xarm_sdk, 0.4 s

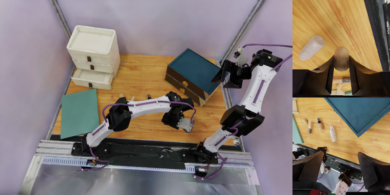R 313 -359 302, 45 45 -77, 6 -88 -48, 85. L 171 -122 89, -7 -16 -98, -87 49 -2, 29. Camera -182 6 949, 51 1 -86, 5 -100 3
right.set_servo_cartesian([313.0, -359.3, 301.9, -148.3, -24.8, -10.8])
right.set_gripper_position(848)
left.set_servo_cartesian([170.5, -121.9, 89.1, -178.9, -10.1, -119.7])
left.set_gripper_position(290)

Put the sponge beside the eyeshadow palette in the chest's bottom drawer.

right.set_servo_cartesian([313.1, -359.4, 301.7, -148.3, -24.7, -10.8])
right.set_gripper_position(847)
left.set_servo_cartesian([169.5, -120.5, 85.6, -179.4, -10.2, -119.7])
left.set_gripper_position(184)
